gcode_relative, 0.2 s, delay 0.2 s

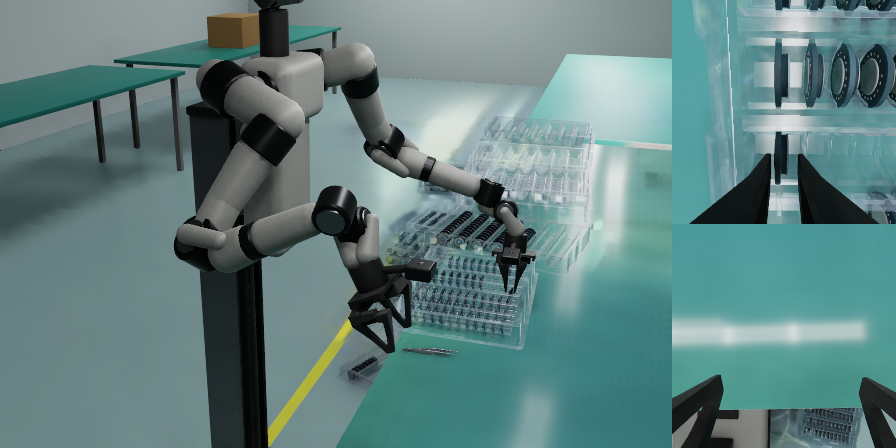R 411 -331 229, 46 1 -89, 1 -100 0, 89. L 491 332 42, 2 -25 -97, -100 -7 0, 18. Base. Camera 745 -1402 830, -36 87 -34, 92 38 0

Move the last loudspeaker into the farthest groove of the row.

T1 G91 G1 X0.0 Y0.0 Z0.0 A0.0 B0.0 C0.0 S89.6
T2 G91 G1 X0.0 Y0.0 Z0.0 A0.0 B0.0 C0.0 S2.8
